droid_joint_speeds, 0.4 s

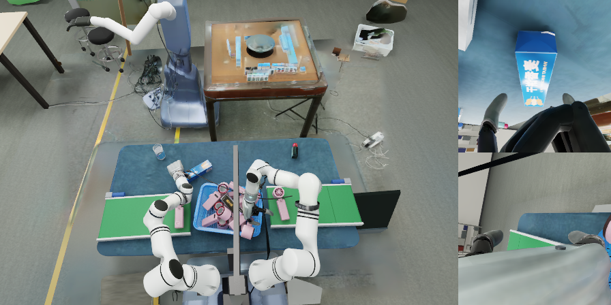R joints 89 -65 37 -82 127 75 -216, 242 -159 232, -39 -78 -48, -16 57 -80, 87, tips -1 77 139, -12 150 155, -14 79 84, -31 80 76, -48 86 70. L joints -69 -96 -23 -49 -22 46 59, 598 236 88, 29 -53 -79, 86 51 -3, 76, tips 18 76 138, 33 145 146, 27 79 92, 41 82 81, 57 89 63. Camera -125 12 1394, 54 -3 -84, -8 -100 -2

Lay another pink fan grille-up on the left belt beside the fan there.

[0.19, -0.75, 0.21, 0.64, 0.15, 0.38, -0.62, 0.12, 0.000, 0.000, 0.000, 0.000, 0.000, 0.000, 0.000, 0.000, 0.000, 0.000, 0.000, 0.000, 0.000, 0.000, 0.000, 0.00, 0.00, 0.00, 0.00, 0.00, 0.00, 0.00, 0.23, 0.000, 0.000, 0.000, 0.000, 0.000, 0.000, 0.000, 0.000, 0.000, 0.000, 0.000, 0.000, 0.000, 0.000, 0.000]
